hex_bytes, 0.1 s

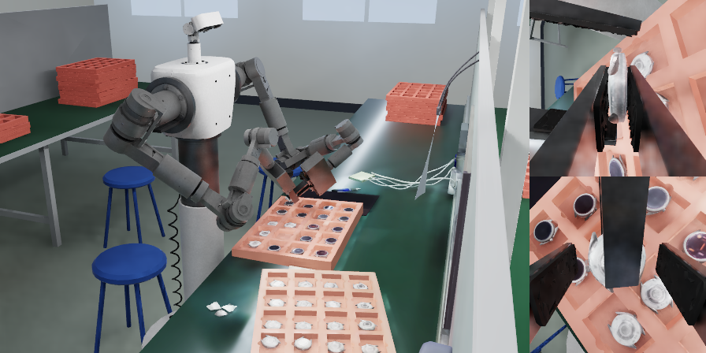R 95 763 1896, 45 80 39, 46 17 -87, 59. L 98 772 1897, -77 57 -29, 37 77 52, 10. Camera 888, 0 34 94, 100 0 0

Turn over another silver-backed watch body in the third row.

8008008008008008006107FB7FC7F480C7E7589F29
